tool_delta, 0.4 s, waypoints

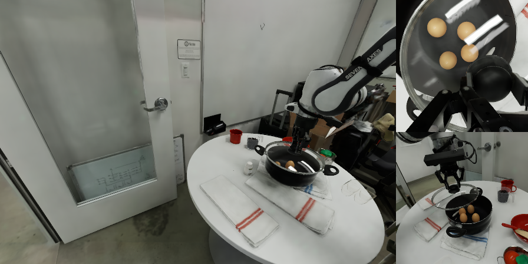R 451 396 608, 3 100 2, -18 2 -98, 46. Camera 602, 1 47 88, 100 -2 0

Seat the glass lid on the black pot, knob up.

R527448506502503499460
